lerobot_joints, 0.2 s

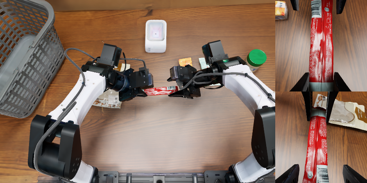R joints 12 102 65 -41 -54 -77, 312 -44 140, -3 81 -58, 100 4 1, 54. L joints -15 98 66 -45 40 67, 304 56 135, 1 -66 -75, -100 -4 2, 27. Camera 24 34 915, 34 5 -94, 0 -100 -5
{"right_j1.pos": 11.6, "right_j2.pos": 101.7, "right_j3.pos": 65.3, "right_j4.pos": -41.1, "right_j5.pos": -53.9, "right_j6.pos": -76.6, "right_grip.pos": 53, "left_j1.pos": -14.8, "left_j2.pos": 97.9, "left_j3.pos": 66.2, "left_j4.pos": -44.8, "left_j5.pos": 39.7, "left_j6.pos": 67.0, "left_grip.pos": 26}

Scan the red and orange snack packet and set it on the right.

{"right_j1.pos": 12.3, "right_j2.pos": 101.5, "right_j3.pos": 62.9, "right_j4.pos": -38.3, "right_j5.pos": -52.3, "right_j6.pos": -73.3, "right_grip.pos": 49, "left_j1.pos": -14.8, "left_j2.pos": 97.9, "left_j3.pos": 66.2, "left_j4.pos": -44.8, "left_j5.pos": 39.7, "left_j6.pos": 67.0, "left_grip.pos": 21}
